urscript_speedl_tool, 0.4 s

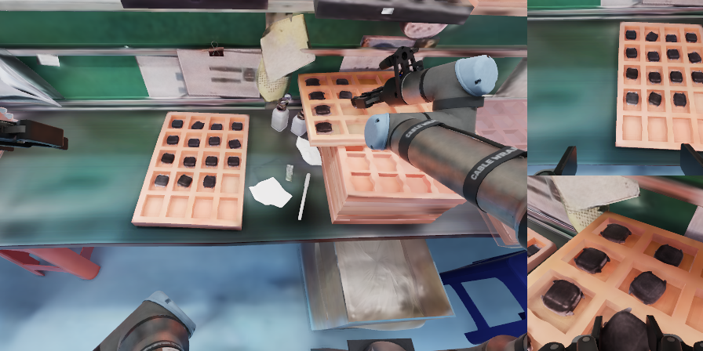R 300 516 615, -39 70 60, 84 0 54, 42. L -379 347 284, -1 87 49, 100 0 3, 88. Camera 774, 1 84 55, 100 -2 0

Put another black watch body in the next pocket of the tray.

speedl(in_tool([-0.003, 0.001, -0.002, 0.00, 0.00, 0.00]), a=5) # right
rq_move(249) # right
speedl(in_tool([0.000, 0.000, 0.000, 0.00, 0.00, 0.00]), a=5) # left
rq_move(0) # left
